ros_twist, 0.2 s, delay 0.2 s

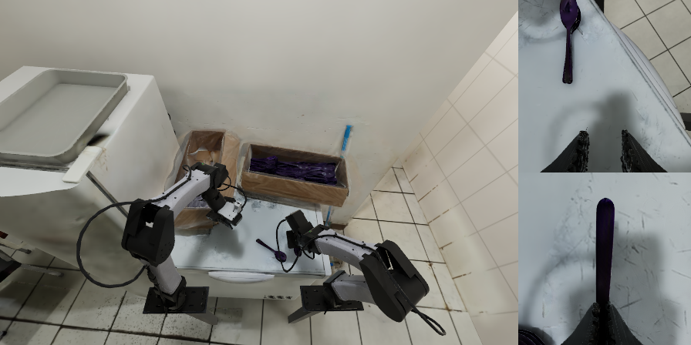R 219 -169 68, 38 3 -92, 9 -100 1, 6. L 225 85 192, -34 -44 -83, -80 60 1, 23. Camera -116 12 940, 62 -3 -79, -1 -100 3

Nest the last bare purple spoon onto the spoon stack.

right_twist: {linear: {x: -0.044, y: 0.113, z: 0.020}, angular: {x: -0.01, y: 0.08, z: 0.63}}
right_gripper: {position: 0.000}
left_twist: {linear: {x: 0.001, y: -0.003, z: -0.002}, angular: {x: 0.00, y: 0.01, z: 0.01}}
left_gripper: {position: 0.024}
